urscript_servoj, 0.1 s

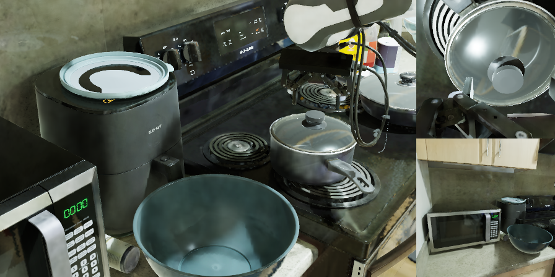R joints -31 28 -4 -87 -8 122 49, 583 -436 177, 2 -21 -98, 98 21 -2, 87. Camera 242 533 648, 47 -74 -48, -84 -54 0
servoj([-0.5404, 0.4834, -0.0715, -1.5162, -0.1428, 2.1350, 0.8477])
rq_move(1)

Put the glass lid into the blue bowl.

servoj([-0.5603, 0.5442, -0.0706, -1.5098, -0.1388, 2.2155, 0.8344])
